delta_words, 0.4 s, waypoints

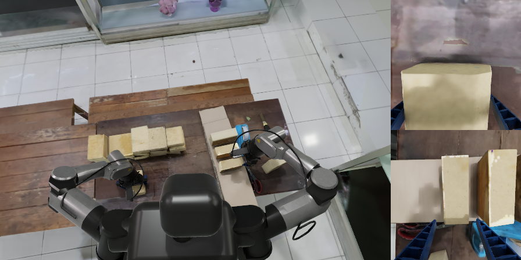R 241 1135 308, -25 97 -7, -23 1 97, 58. L -340 1265 185, 4 96 -26, -98 -1 -20, 100. Camera 1296, 0 92 38, 100 0 0

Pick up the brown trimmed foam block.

R up 1 away 1 tipaway 0 close 1 L down 2 near 2 tipaway 0 close 3
